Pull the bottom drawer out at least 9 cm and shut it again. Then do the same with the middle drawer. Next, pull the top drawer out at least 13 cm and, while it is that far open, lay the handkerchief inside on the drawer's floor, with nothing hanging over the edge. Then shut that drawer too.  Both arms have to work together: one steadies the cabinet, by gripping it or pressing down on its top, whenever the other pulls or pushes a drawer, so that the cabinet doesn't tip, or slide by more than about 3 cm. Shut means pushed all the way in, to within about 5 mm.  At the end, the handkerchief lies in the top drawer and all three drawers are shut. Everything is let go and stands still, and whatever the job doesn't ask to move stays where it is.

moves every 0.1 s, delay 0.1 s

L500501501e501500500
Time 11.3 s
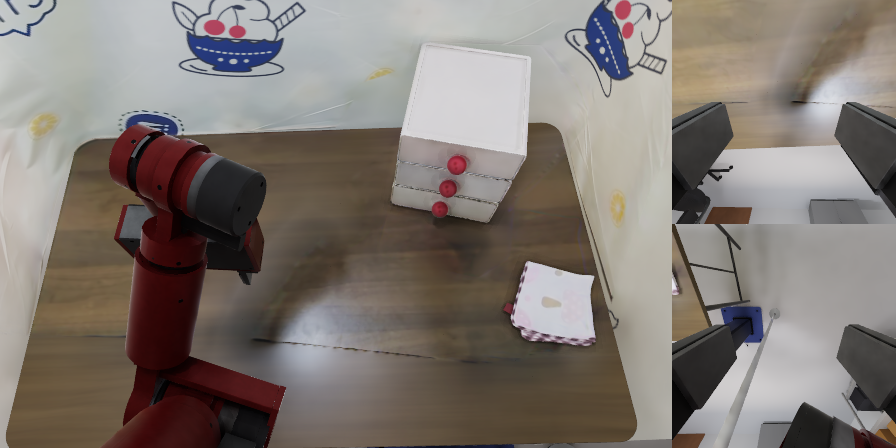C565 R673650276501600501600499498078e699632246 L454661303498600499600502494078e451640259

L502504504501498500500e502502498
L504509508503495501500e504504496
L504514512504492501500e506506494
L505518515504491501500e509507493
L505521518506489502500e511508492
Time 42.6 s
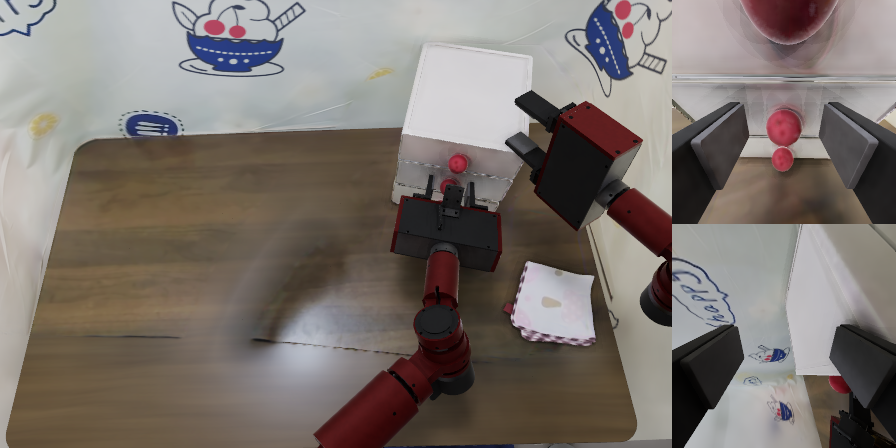C565 R560643352449518584510598484066e613633227 L542677345521539590597500478054e484652230

L496458479516500497500
L498477488510500499500
L499498497
hold
hold
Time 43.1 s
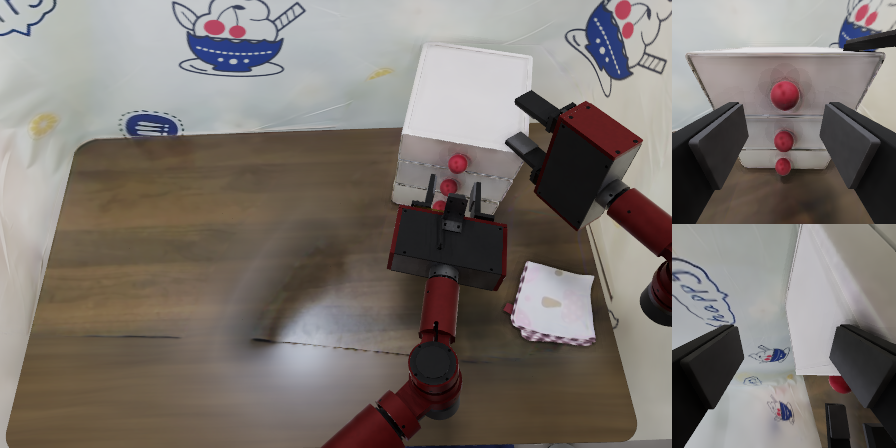C565 R560643352449518584510598484066e613633227 L540663338522520596598500478055e479656221

hold
L502500506499500499491
L503500511499500499491
L503498513
L503499514
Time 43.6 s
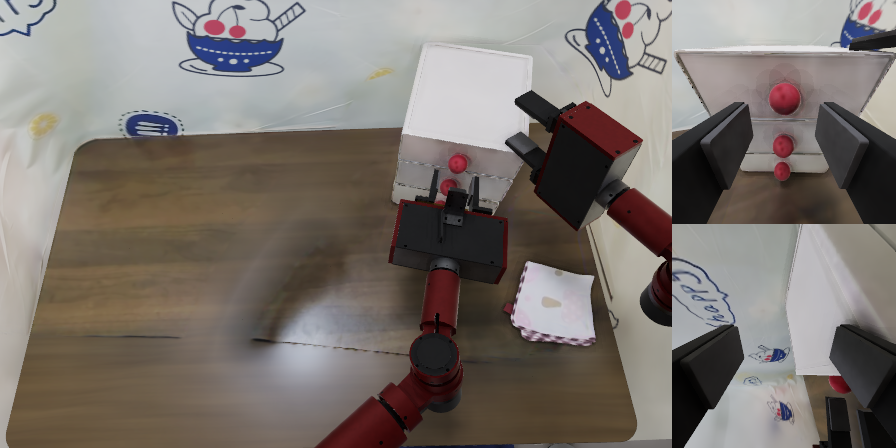C565 R560643352449518584510598484066e613633227 L541663340522521595598500478047e480655224

L503499515
L503499514
L503499513
L502499507500500500476
L501499502500500500476
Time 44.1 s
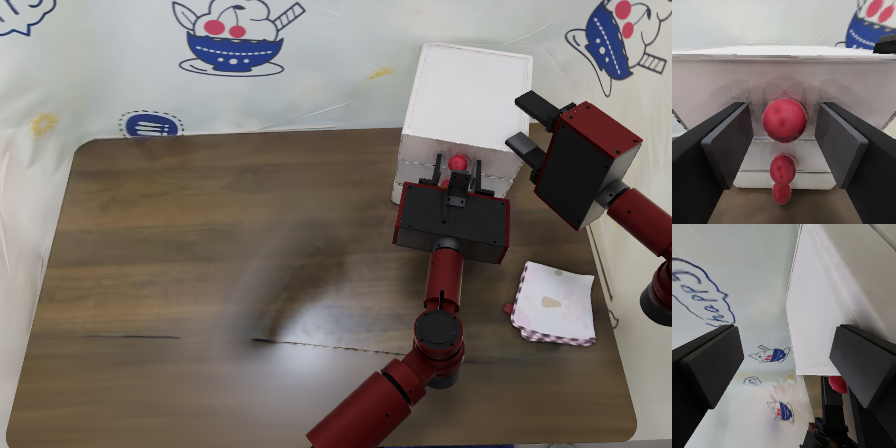C565 R560643352449518584510598484066e613633227 L542663347522521595598499478039e481653230

L500500500500500500492
L500500500500500500495
L500500500500500500495
L500500500500500500495
L499500494500500500505
L498500488
L497500486
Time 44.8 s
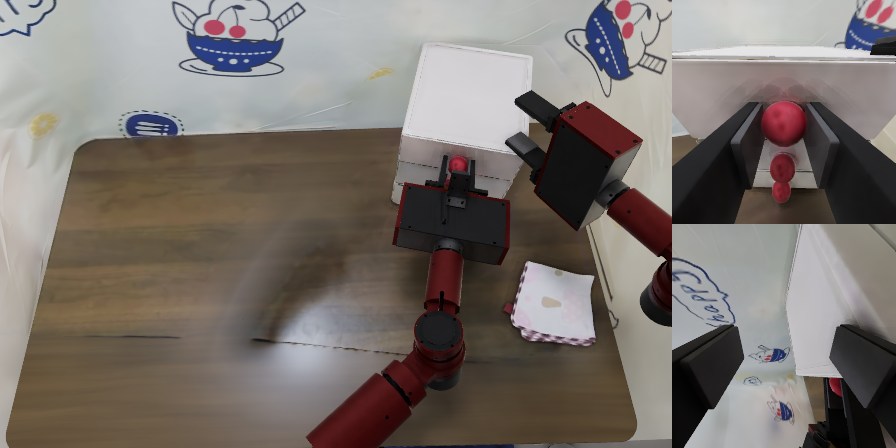C565 R560643352449518584510598484066e613633227 L542663346522521595598499478029e481653229

L497500486
L498500486
L498500486
L498500490
L498500490
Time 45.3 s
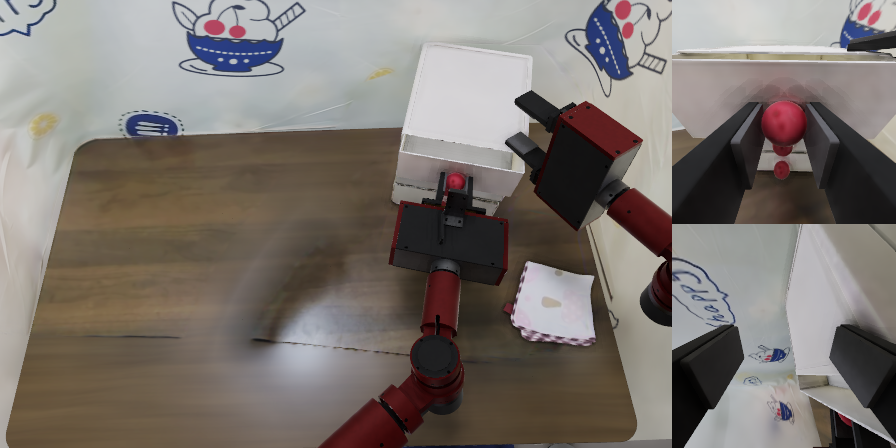C565 R560643352449518584510598484066e613633227 L540663339522521595598499478029e479655222

L498500488
L498500486
L498500486
L497500486
L497500486
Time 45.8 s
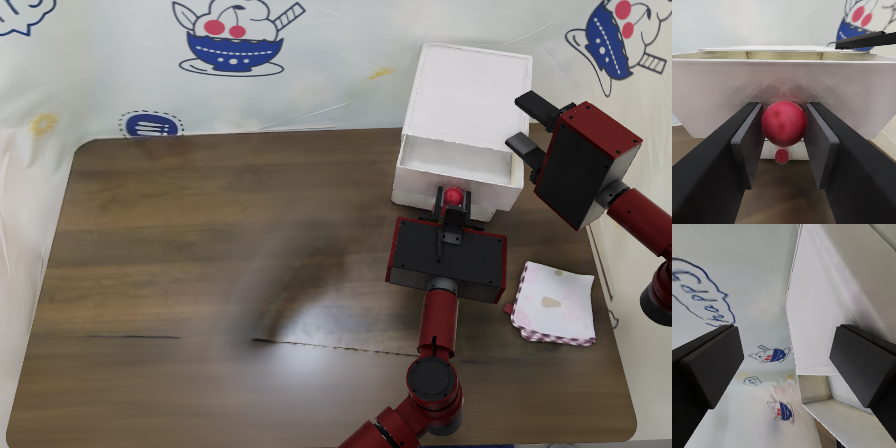C565 R560643352449518584510598484066e613633227 L539663332522521595598499478029e478656216

L499500491
L499500491
L498499487
L497500485
L497500486
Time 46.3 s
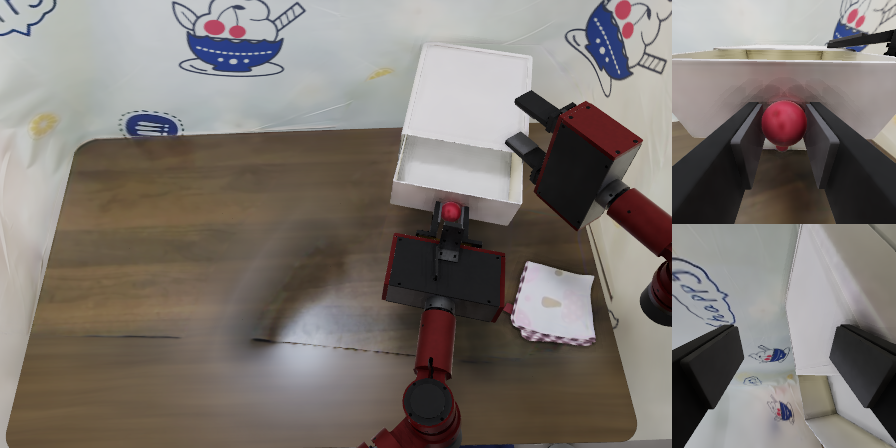C565 R560643352449518584510598484066e613633227 L538663327522521595598499478029e476657212

L498500486
L498500486
L499500491
L499500491
L498499487e501499484
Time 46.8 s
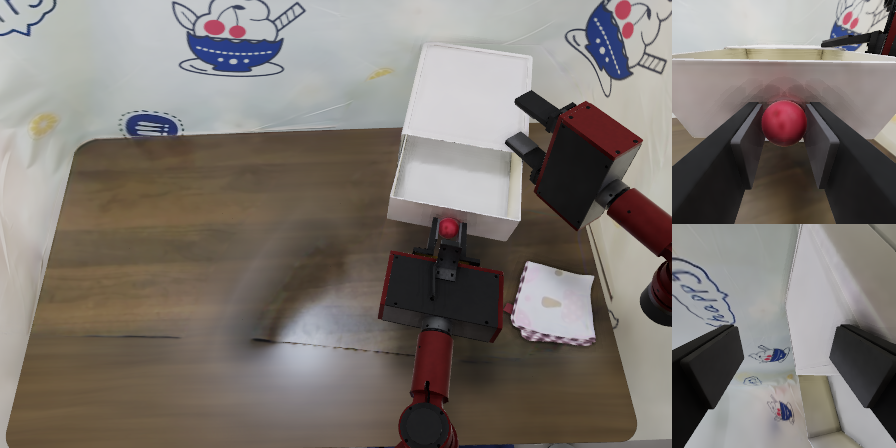C565 R560643352449518584510598484066e613633227 L536663320522521595598499478029e473658205

L497499485e501498482
L497500486
L498500486
L498500486
L498500491
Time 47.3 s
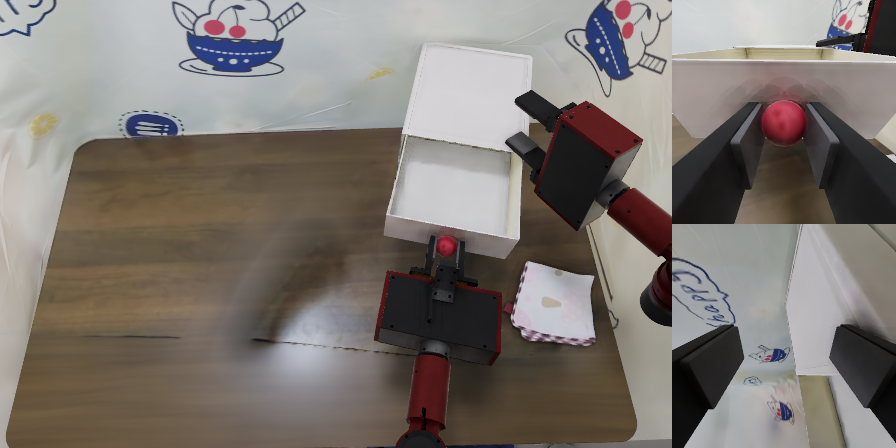C565 R560642352449518584510598484066e613633227 L535663313522521595598499478029e472657198

L499500497500500500527
L500500499500500500527e504498495
L500500500500500500513e505498495
hold
hold
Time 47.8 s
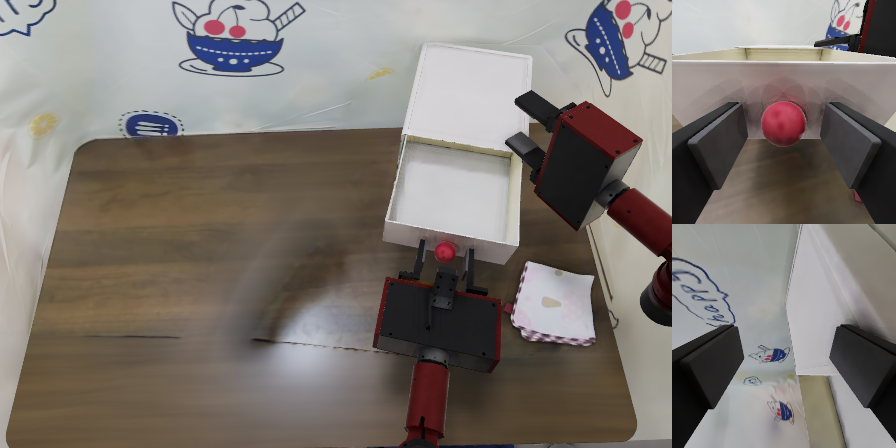C565 R560643352449518584510598484066e613633227 L534662311522521595598499478055e471657195

hold
L498489483500508500500
L495479466500516500500
L502477459500518500500
L513475459500518500500
L509486476500510500500e485498492
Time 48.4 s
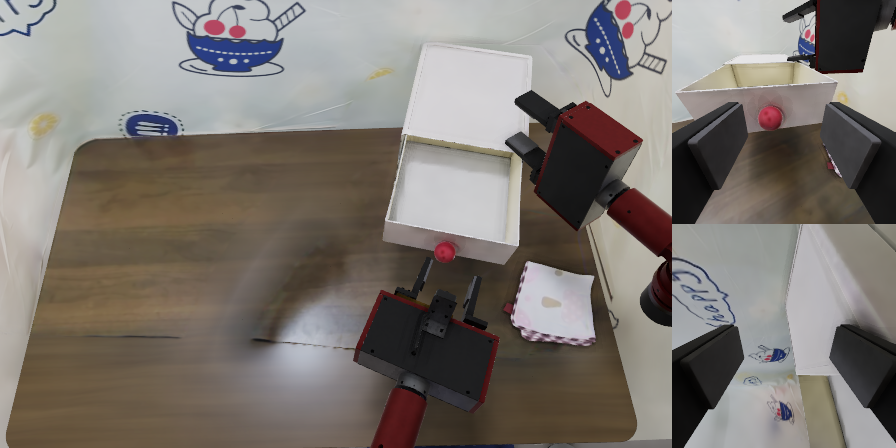C565 R560643352449518584510598484066e613633227 L535653298542521588590500457055e460656189

L502497494e500498493
hold
hold
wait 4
L501501500e499500501
L504503499499502500500e499501503
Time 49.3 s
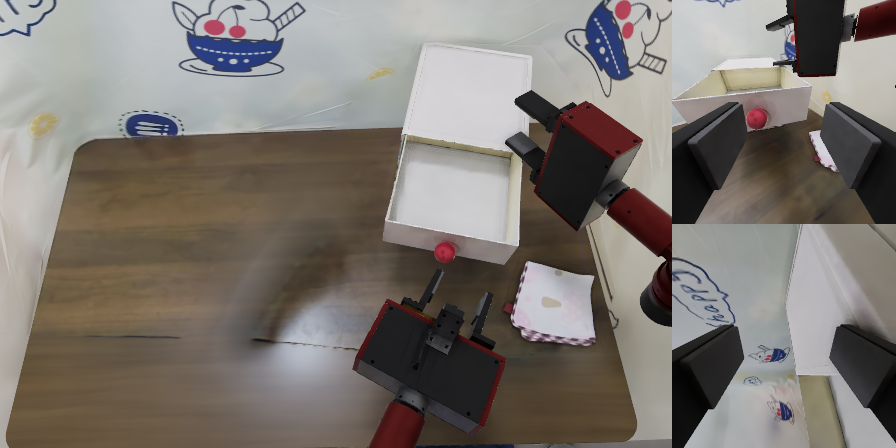C565 R560643352449518584510598484066e613633227 L536651294547521586588500452055e457656188

L508506499499504501500e499501505
L512509500499505502500e500502508
L515512500498506503500e501503510
L518514499498507503500e502503512
L521516498498508503500e501503514
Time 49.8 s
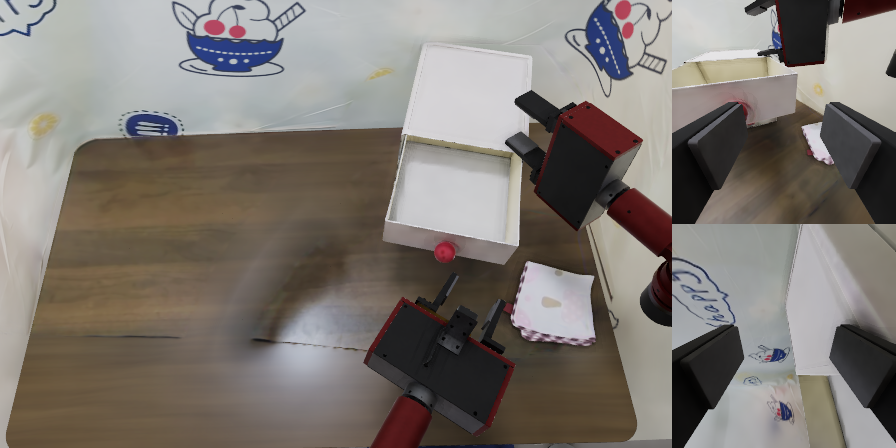C565 R560643352449518584510598484066e613633227 L541655293552525582584501446055e457657191

L523518498497509504500e502504517
L525520498497510504500e502503519
L526521497498511504500e502503520
L526522496498512505500e502503521
L527523494497513505500e502502523
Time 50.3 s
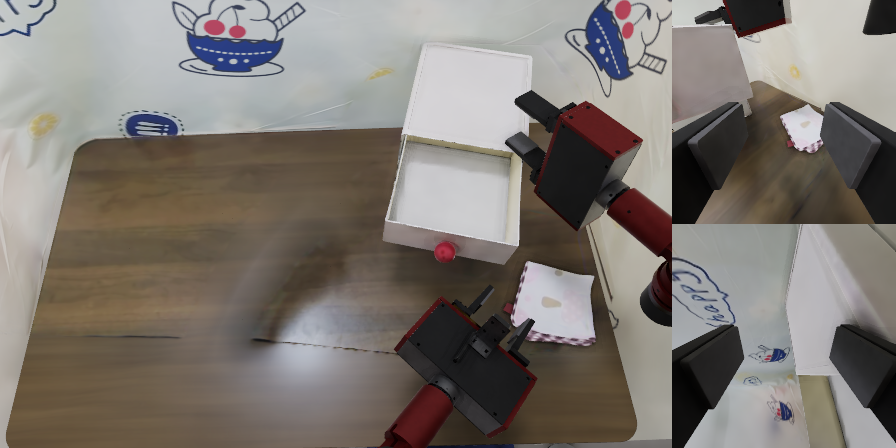C565 R560643352449518584510598484066e613633227 L555668291566534567571504429055e458658200

L526523494498513505500e502502523
L525523494498514504500e502501524
L523523493498514504500e502500525
L521523494498513505500e502499526
L520522493498514504500e502498528
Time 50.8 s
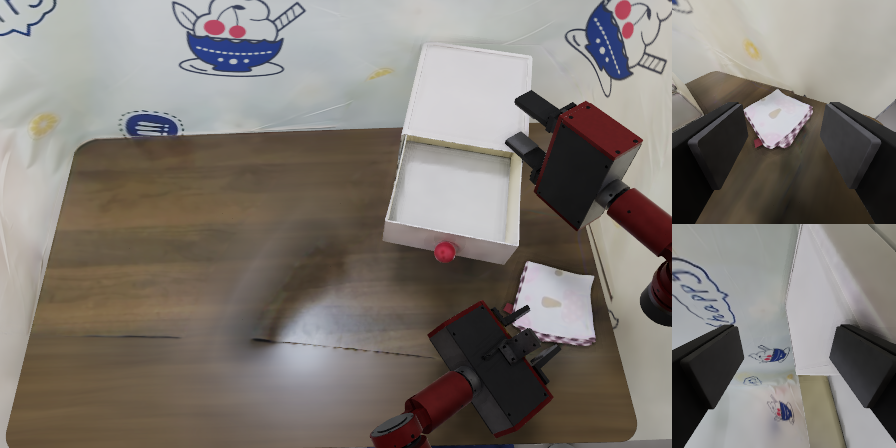C565 R560643352449518584510598484066e613633227 L569681286578543546549506413055e459659213

L518521493498514503500e502497528
L515520495499512504500e502496527
L513518496499512503500e503495527
L511516497499512502500e502494527
L509514498498510502500e502493527
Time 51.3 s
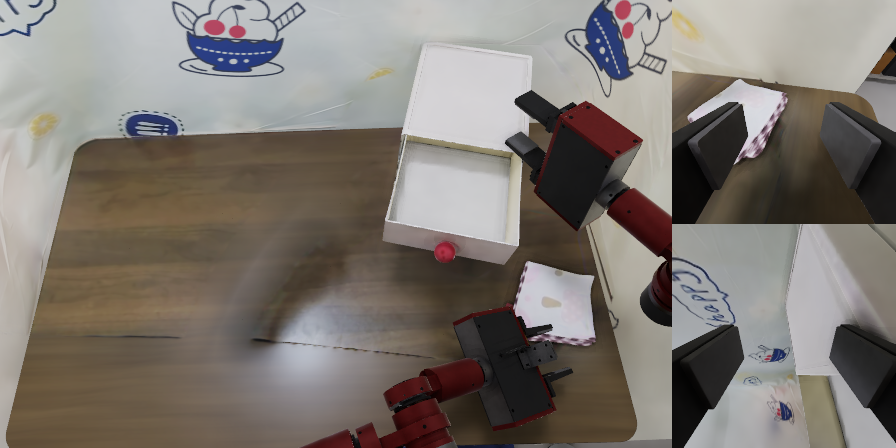C565 R560643352449518584510598484066e613633227 L578692281584549524525505403055e461657227

L508512499498510502500e502493526
L506510501499509501500e503492525
L504508504500507500500e502492523
L503507504499507500500e502491522
L502504505499506500500e502491522
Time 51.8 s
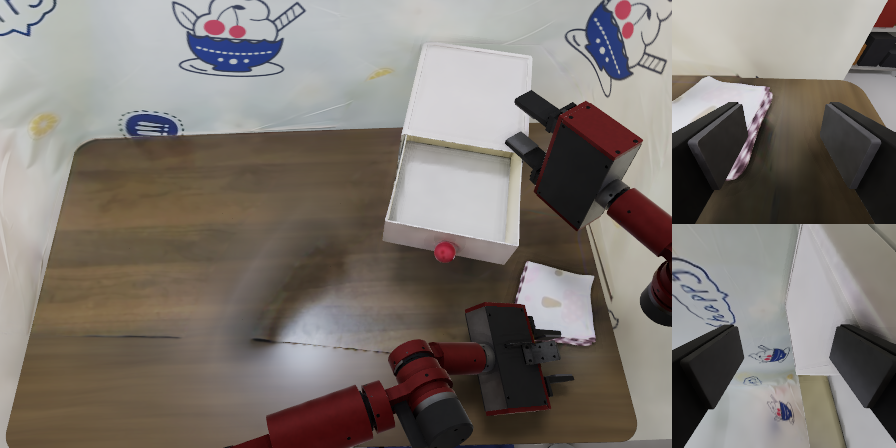C565 R560643352449518584510598484066e613633227 L581698280586550508508502400055e462653240

L502502507499505500500e502490520
L501502507500504500500e502491519
L500500508500503499500e501491517
L499500508500503499500e501491515
L499499509e502492514
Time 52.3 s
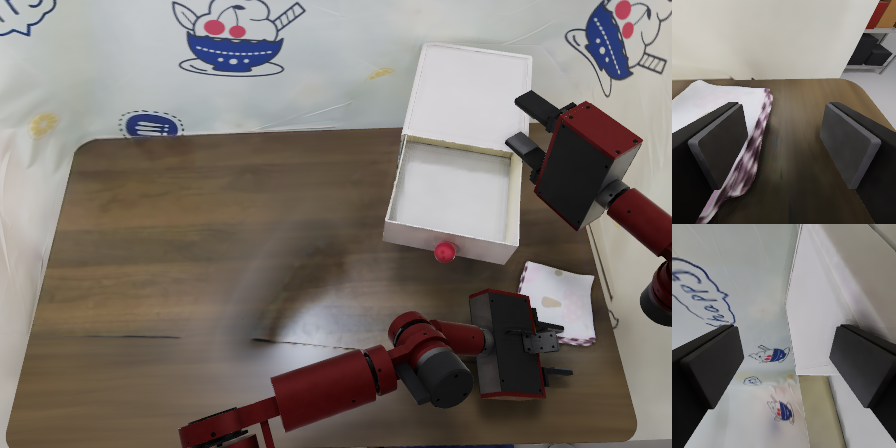C565 R560643352449518584510598484066e613633227 L582699283587549500499501400055e464648249

L500499508500501500500e502493512
L499499507500502500500e502494510
L500498506e502495508
L500499505e501496505
L499500503e500498503
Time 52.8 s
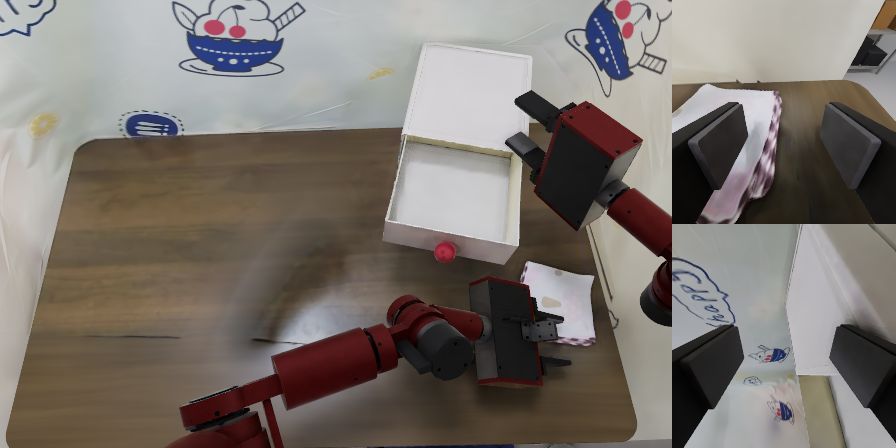C565 R560643352449518584510598484066e613633227 L583698286588548498497501400055e464645254

Le500499501
hold
hold
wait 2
L500501501500500499476
L500502501500501499476
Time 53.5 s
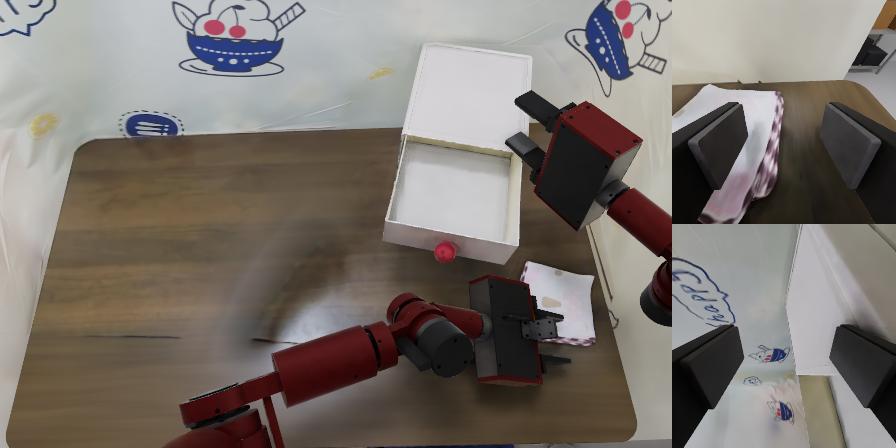C565 R560643352449518584510598484066e613633227 L582698286588548498497501400048e465645254

L501502502499501500490
L501501502e510508487
L501501502e511510482
L503500500
L501501501
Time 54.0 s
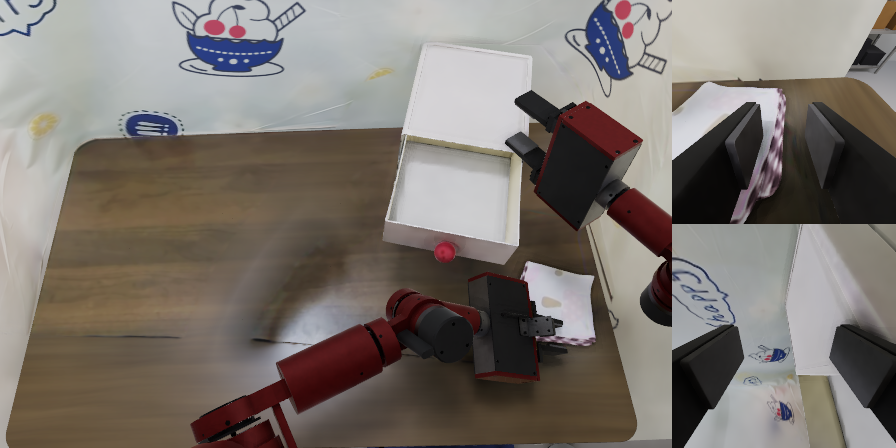C565 R560643352449518584510598484066e613633227 L583699287588548497496500400032e468647251

L500502501
L501501502e510504491
L501501502500501500500e512504490
L503500500
L502501501
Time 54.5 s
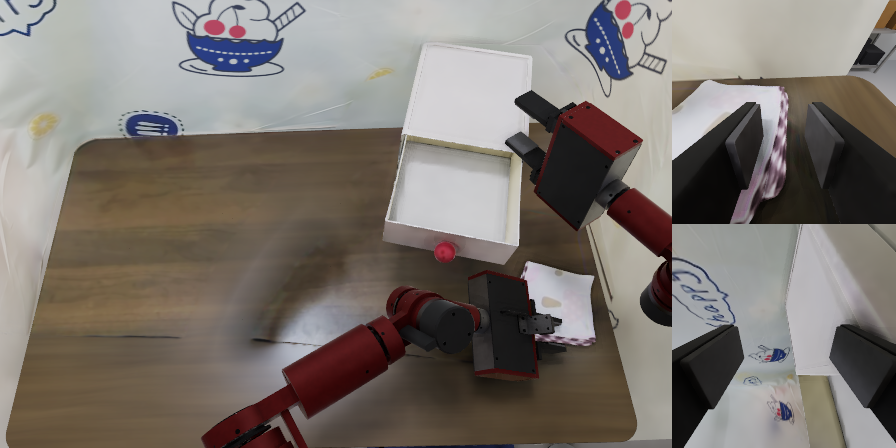C565 R560643352449518584510598484066e613633227 L583700288587548496495500400032e471648249

L501502501
L501501501500501499500
L501501501
L501501502
L500501502
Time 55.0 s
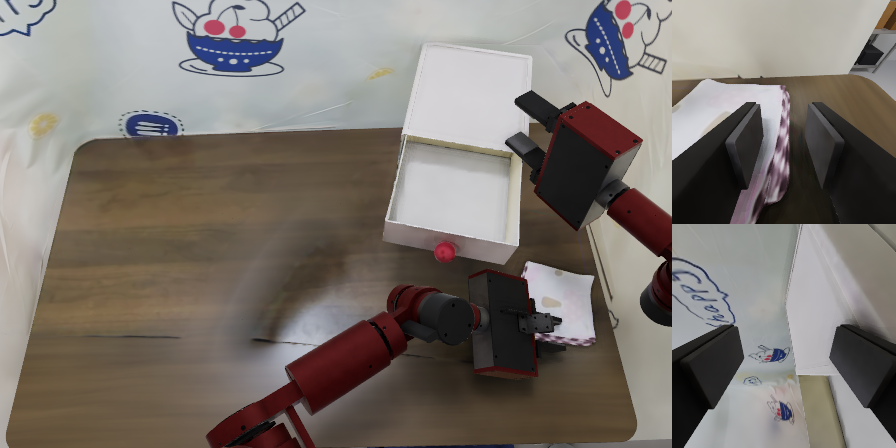C565 R560643352449518584510598484066e613633227 L583701289588548495495500400032e472647249

L500501502500501500500
L501501501
L501500501e506499499
L501501500
L502502500
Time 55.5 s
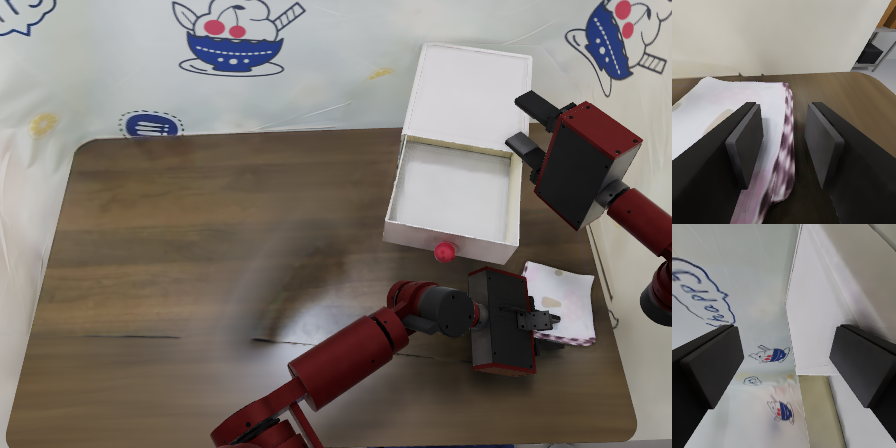C565 R560643352449518584510598484066e613633227 L583702290587549495494500400032e474646250

L501502500
L500501500
L500502499
L501502499
L501502500
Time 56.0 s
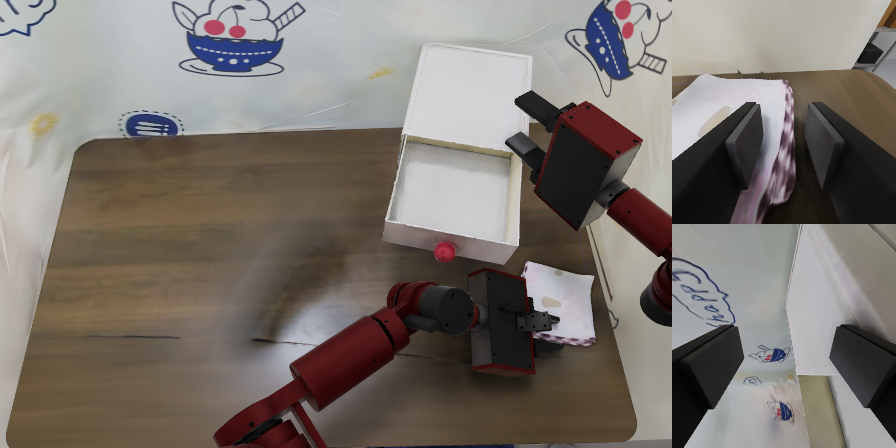C565 R560643352449518584510598484066e613633227 L583703290587548495494500400032e475646250

L501502500
hold
L501501500
L500501500
hold
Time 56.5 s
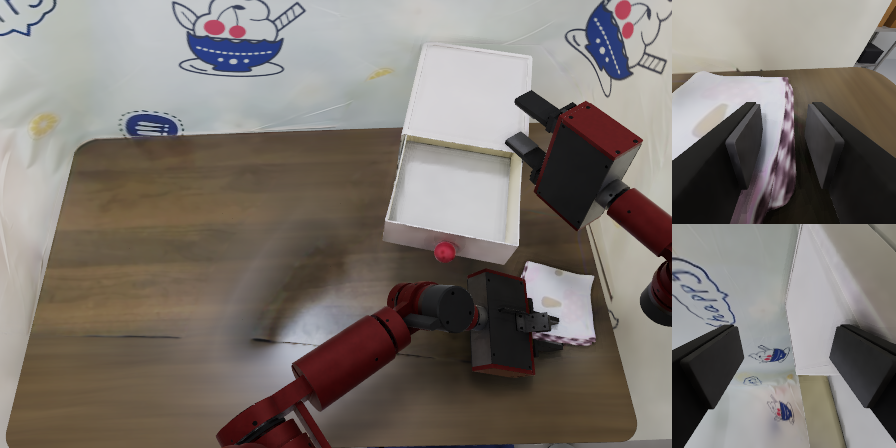C565 R560643352449518584510598484066e613633227 L583704290587548494494500400032e475646250

L500501499
L501502499
L501503500
L500500500
L500500500
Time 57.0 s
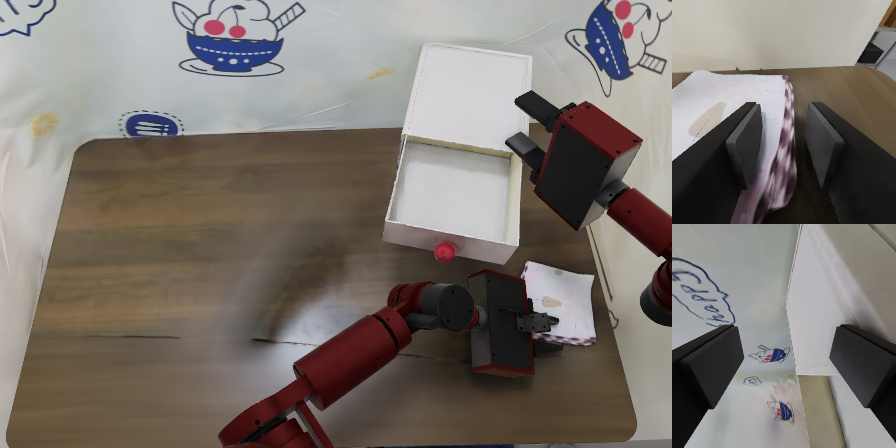C565 R560643352449518584510598484066e613633227 L583704290587548495494500400032e476646250

hold
L500500500
L500499499
hold
hold
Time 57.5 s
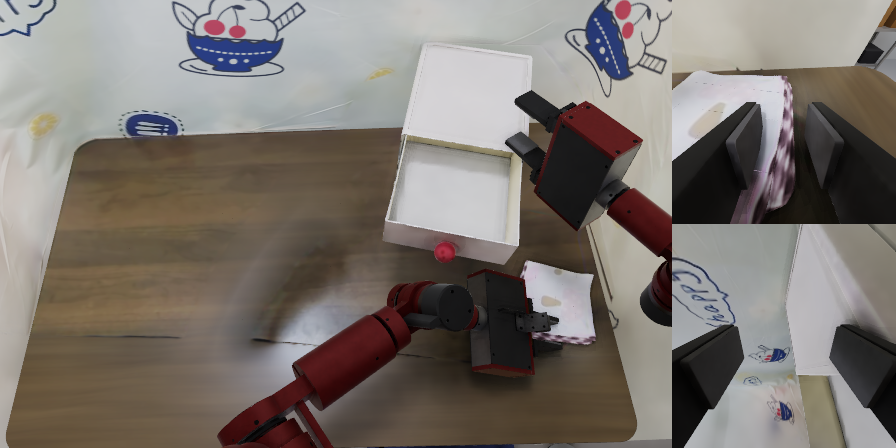C565 R560643352449518584510598484066e613633227 L583704290587548494494500400032e476646250

hold
hold
L500500500500500500482
L500500500500500500482
L500500500500500500492
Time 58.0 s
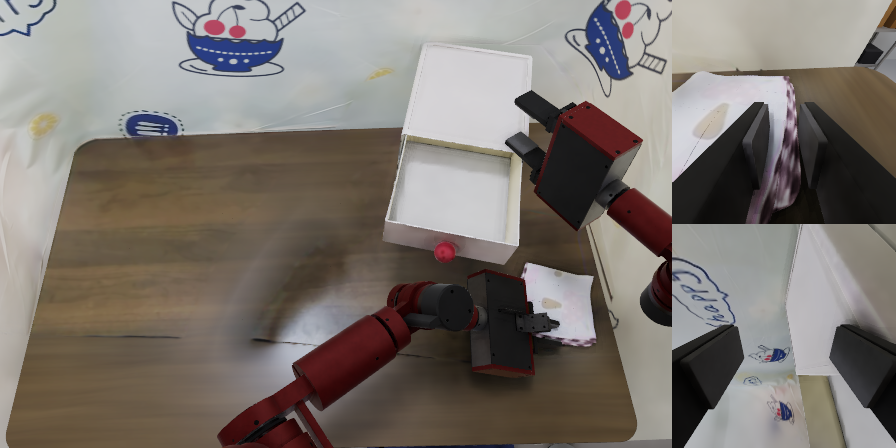C565 R560643352449518584510598484066e613633227 L583704290588548494494500400019e476646250

hold
hold
hold
hold
L500500500500500500486
L500500500500500500486
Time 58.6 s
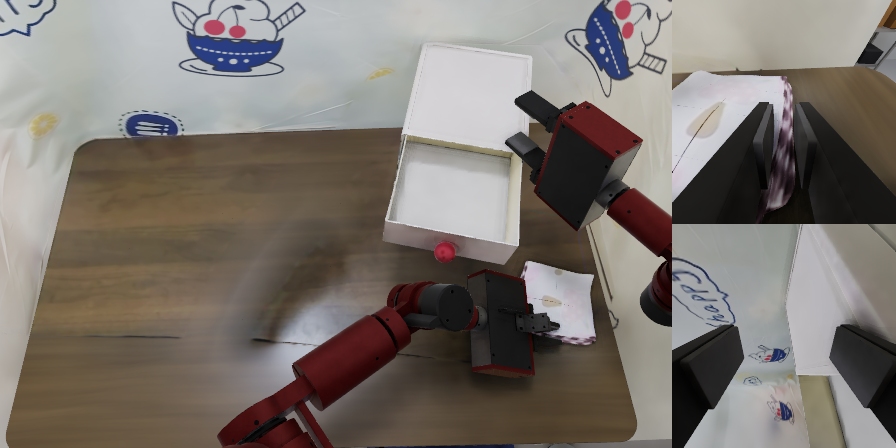C565 R560643352449518584510598484066e613633227 L583704290588548494494500400012e476646250

L500500500500500500492
L500500500500500500492
L500500500500500500492
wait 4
L499496494
L498492488
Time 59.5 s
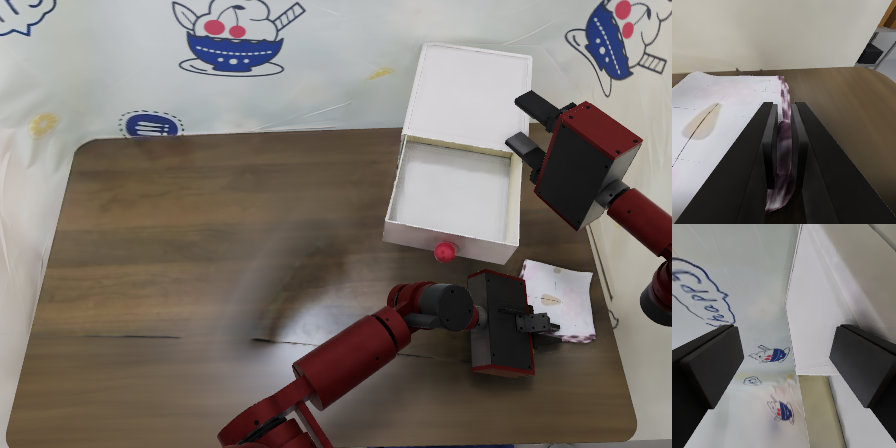C565 R560643352449518584510598484066e613633227 L583704290588548494494500400009e476646250

L495484484500501500492
L493477482500502500492
L490469482
L489462482500502500492
L488456487500503500492e490506488
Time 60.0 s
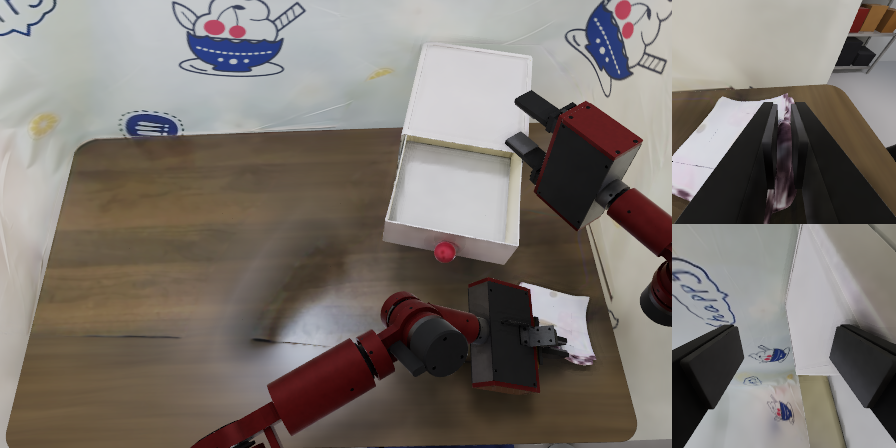C565 R560643352449518584510598484066e613633227 L580691281587548493492499400009e466651245

L486452494e495504492
L487450499500501499492
L485452500
L481451501501502500492
L479452501
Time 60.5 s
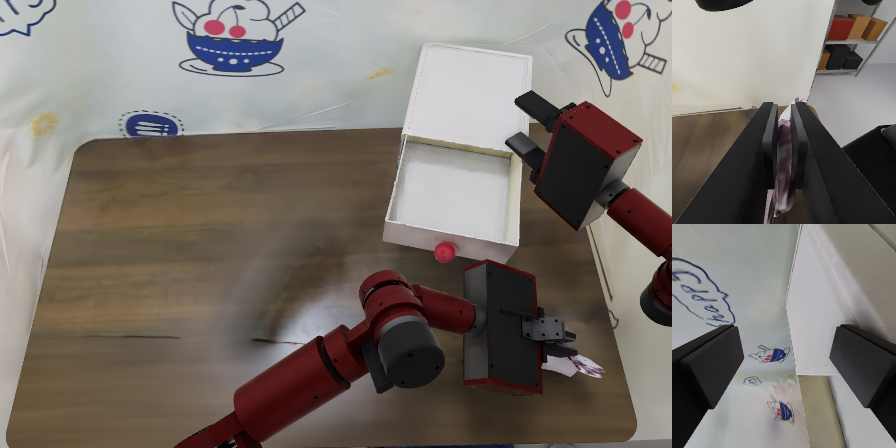C565 R560643352449518584510598484066e613633227 L571666278587549489488499401009e460650245

L478453504e494493512
L477453505e494491514
L479452508
L479454511
L482455517
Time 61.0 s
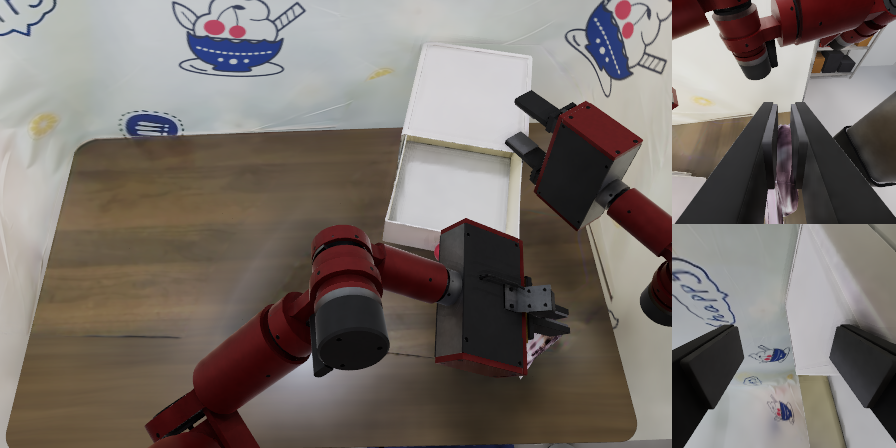C565 R560643352449518584510598484066e613633227 L560641281587549488487499401009e455644254

L484457522
L486459528e490467533
L488460533e491464533
L489463537
L492464539
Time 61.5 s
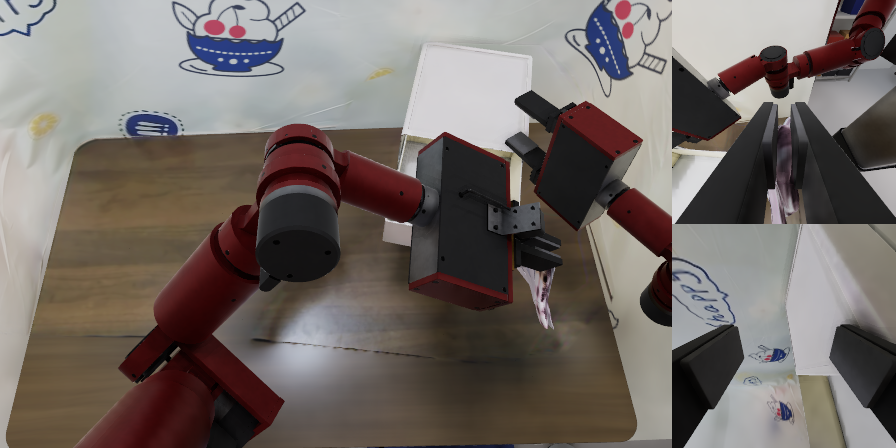C565 R560643352449518584510598484066e613633227 L552620295587549488487499401009e452629270

L492465541
L491466541
L492471535
L494476530
L495483522
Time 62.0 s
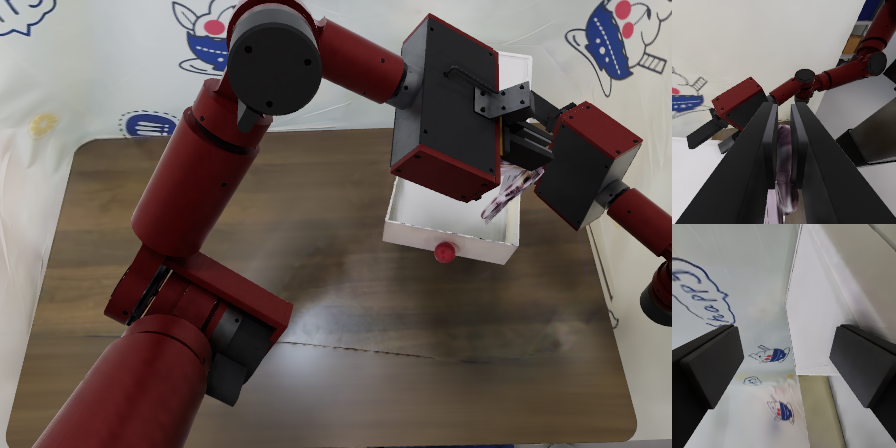C565 R560643352449518584510598484066e613633227 L548604315587549488487499401009e454612281

L496487515
L498493507
L500497501
hold
hold
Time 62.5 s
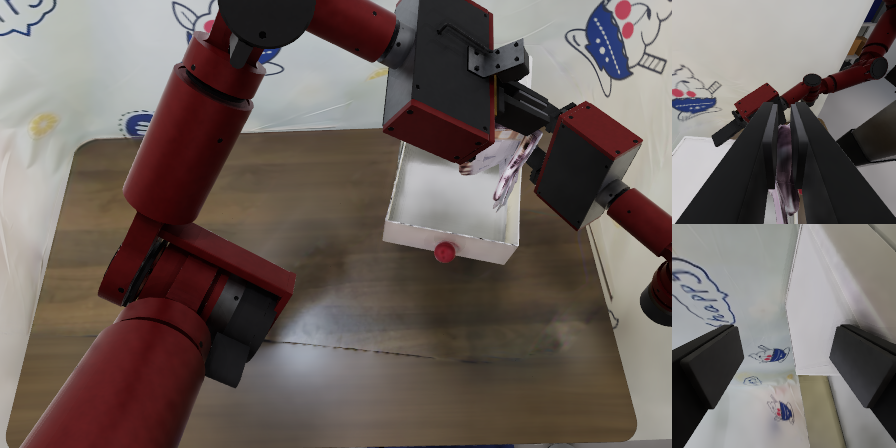C565 R560643352449518584510598484066e613633227 L547600320587549489487500401009e455605284

hold
hold
hold
hold
hold
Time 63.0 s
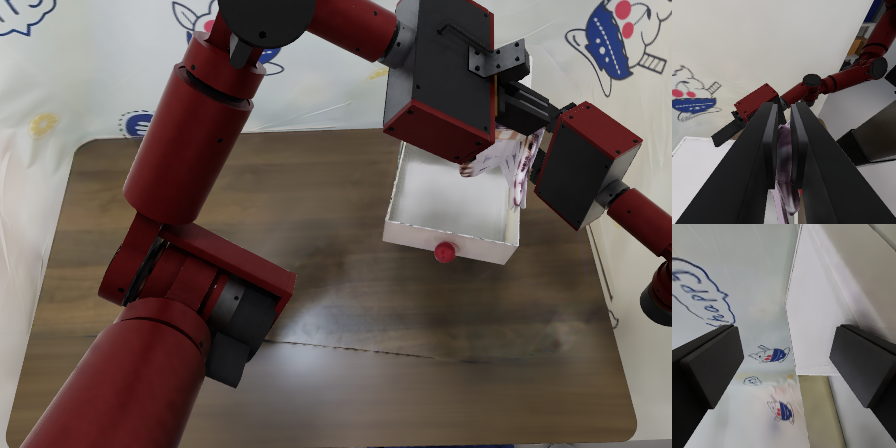C565 R560643352449518584510598484066e613633227 L547600320587549489487500401009e455605284

hold
hold
hold
hold
hold
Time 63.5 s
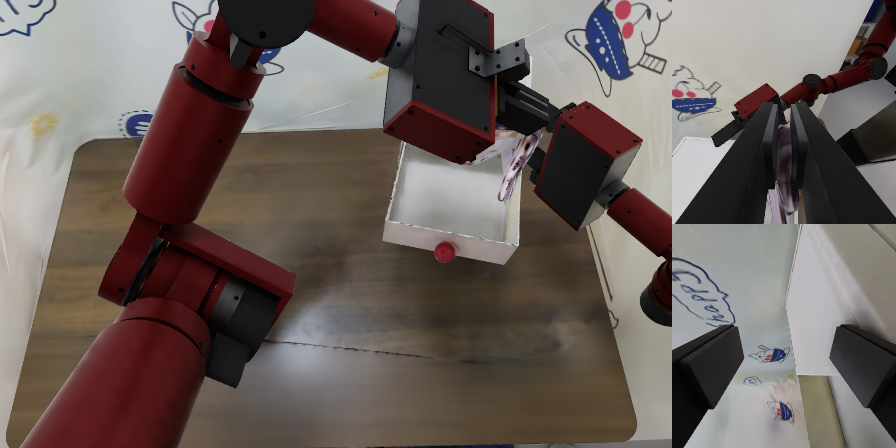C565 R560643352449518584510598484066e613633227 L547600320587549489487500401009e455605284

hold
hold
hold
hold
hold
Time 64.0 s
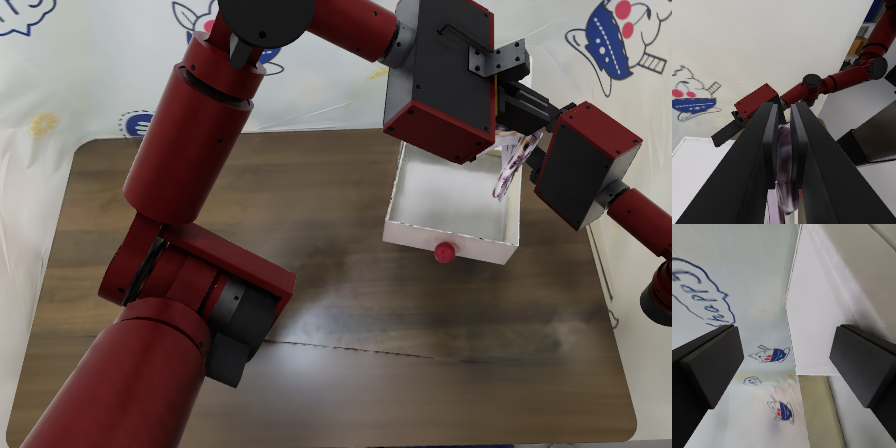C565 R560643352449518584510598484066e613633227 L547600320587549489487500401009e455605284

hold
hold
hold
hold
hold
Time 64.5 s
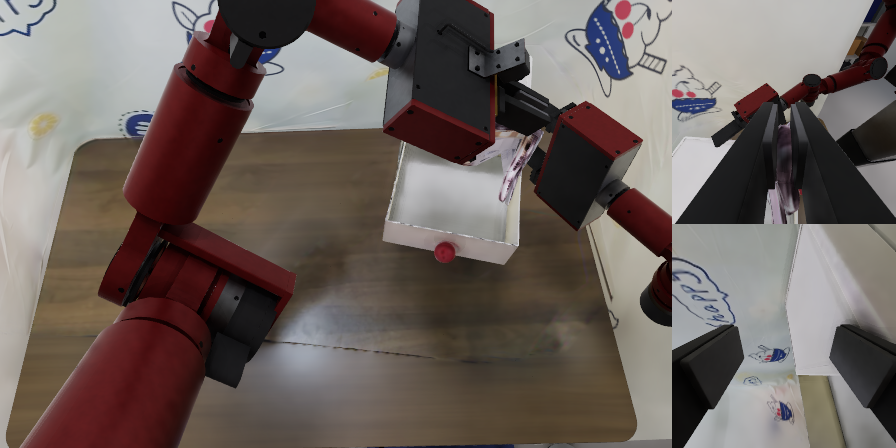C565 R560643352449518584510598484066e613633227 L547600320587549489487500401009e455605284

hold
hold
hold
hold
hold
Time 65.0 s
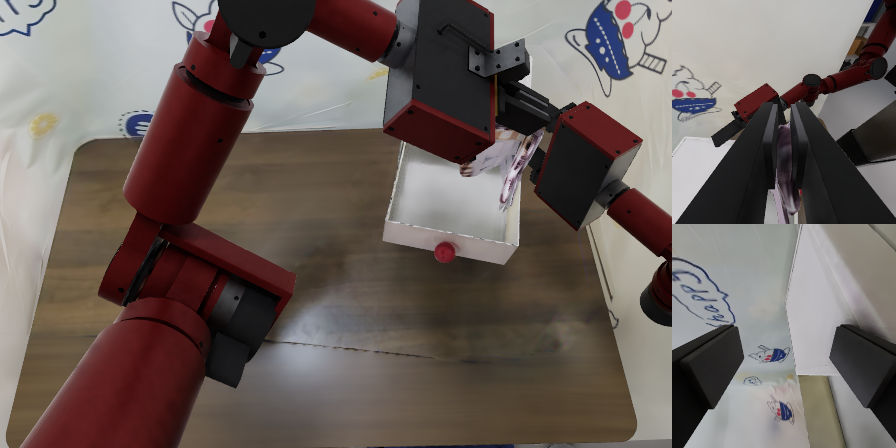C565 R560643352449518584510598484066e613633227 L547600320587549489487500401009e455605284

hold
hold
hold
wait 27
L501503505500501500492
L502507510
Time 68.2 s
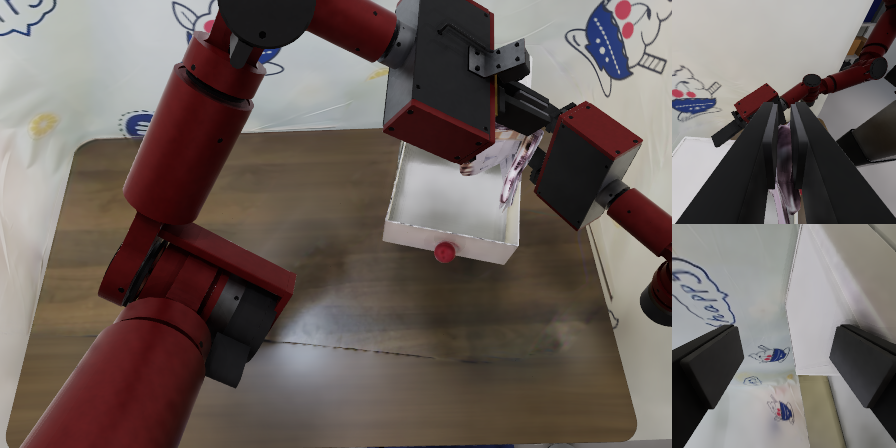C565 R560643352449518584510598484066e613633227 L547600321587549488487500401009e456605284

L503508511
L503508511
L502508511
L502508511500501500492
L503507511
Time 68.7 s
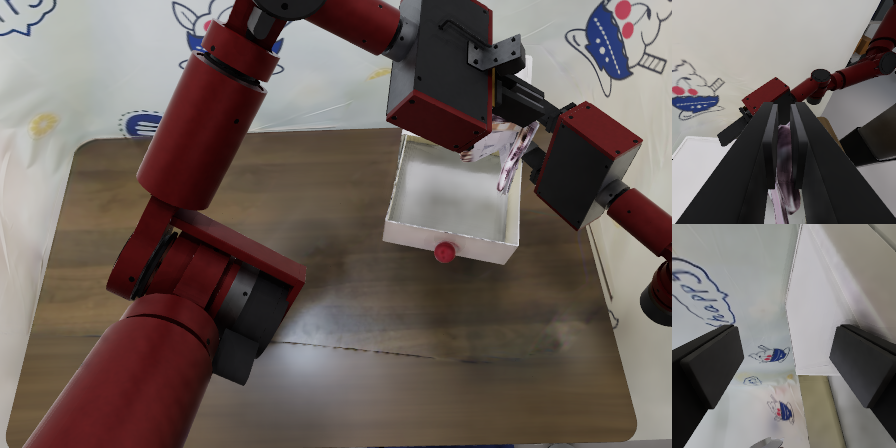C565 R560643352449518584510598484066e613633227 L548604326587549488486500401009e458603284

L503506510
L501509506
L501512504
L501514504
L501514504
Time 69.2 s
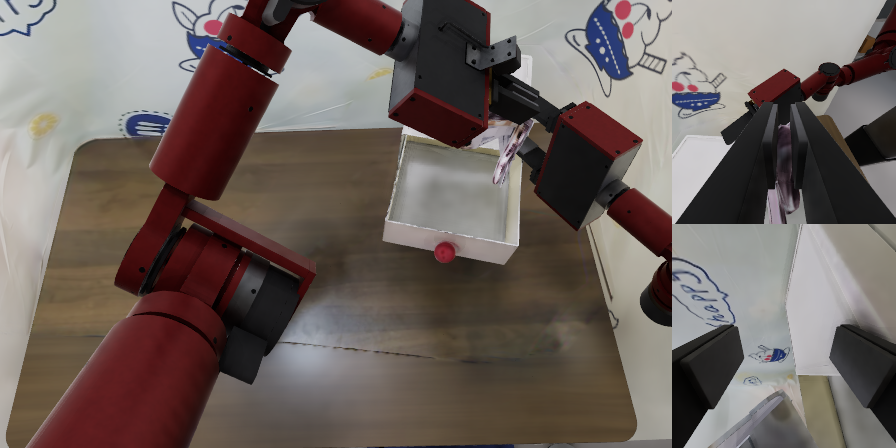C565 R560643352449518584510598484066e613633227 L549609330587549487485500401009e460602285

L501514503
L501514503
L501514504
L500512503
L500512501
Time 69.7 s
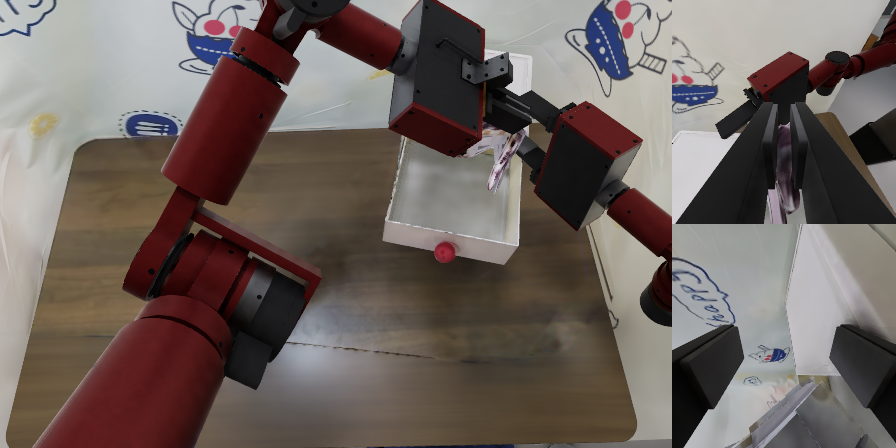C565 R560643352449518584510598484066e613633227 L550616332586549487485500401009e461604284

L500514499
L499514499
L499515499
L499515499
L499515499
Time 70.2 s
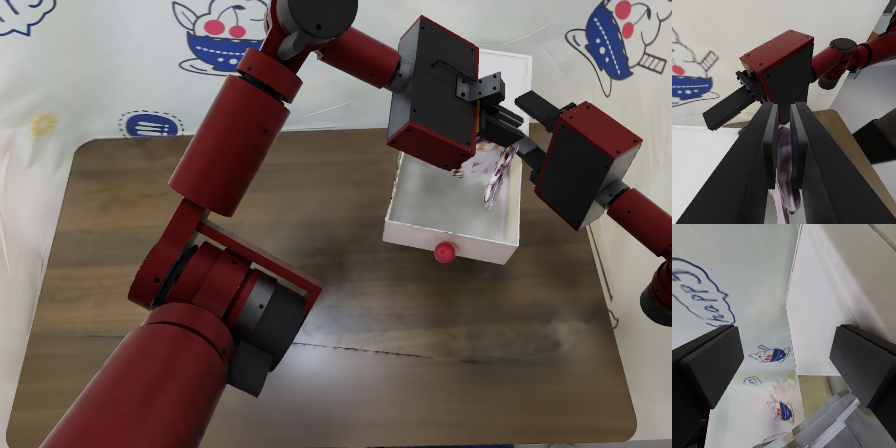C565 R560643352449518584510598484066e613633227 L550623332587548487485500401009e461608283

L499515499
L499514499
L497512497501500502492
L495511494501500503492
L494511492500500503492
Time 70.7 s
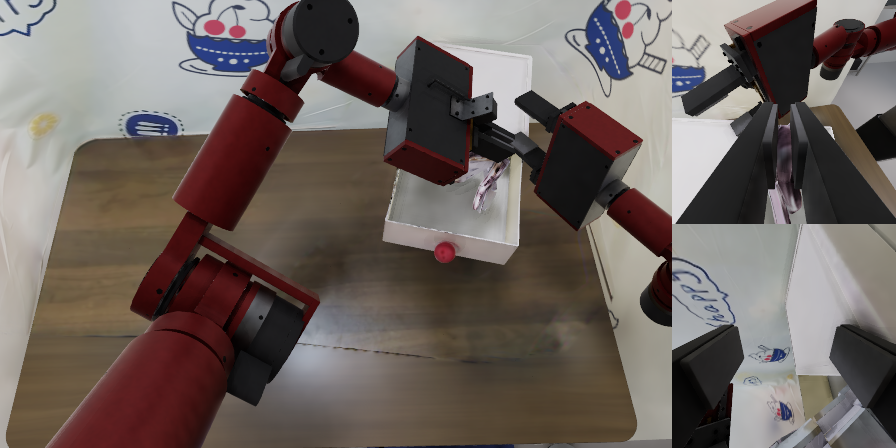C565 R560643352449518584510598484066e613633227 L549630331586550488485501401009e460612281

L494512492500501503492
L494512492500501503492
L493511492500500503492
L494510493500500503492
L494511494500500503492
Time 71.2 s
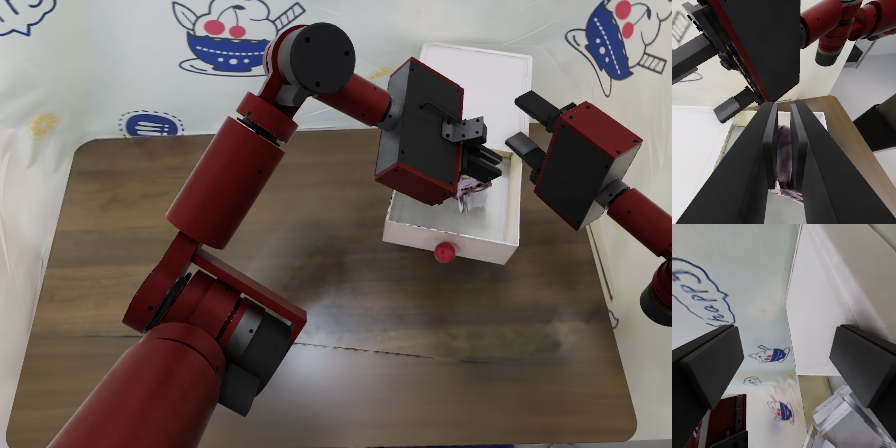C565 R560643352449518584510598484066e613633227 L546636327583555487484501401009e457616279

L494512495500500504492
L493513496500500504492
L493513496500501504492
L493513495500501504492
L493512495501500504492
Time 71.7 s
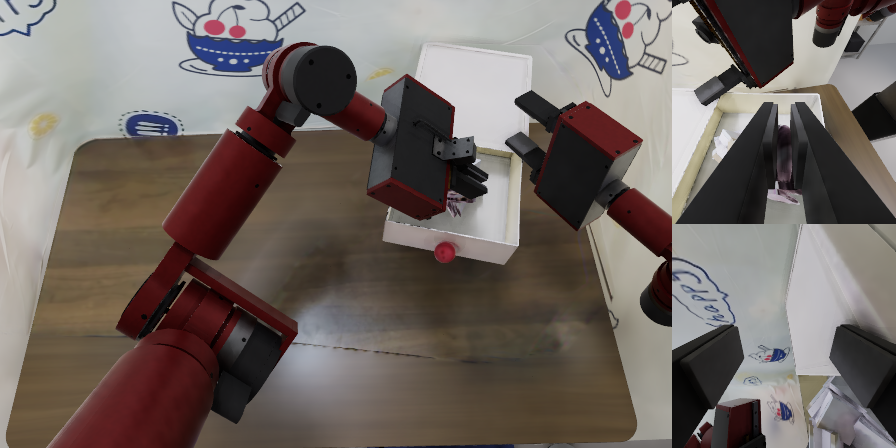C565 R560643352449518584510598484066e613633227 L543641324579560487483500401009e455618278

L494512496500500503492
L494513498500500503492
L493514499500500504492
L494514499500501504492
L494513500501501504492
